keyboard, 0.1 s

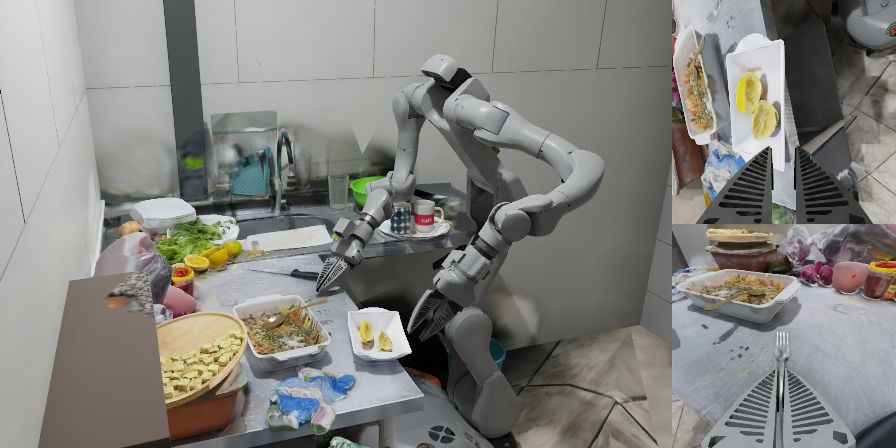R -43 787 1608, -55 58 -60, -74 0 68, 6. L 195 735 1272, -59 80 -8, 80 59 6, 28. Camera 810, 0 34 94, 100 0 0

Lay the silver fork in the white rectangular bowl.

R> d2 r11 x6 L> x1
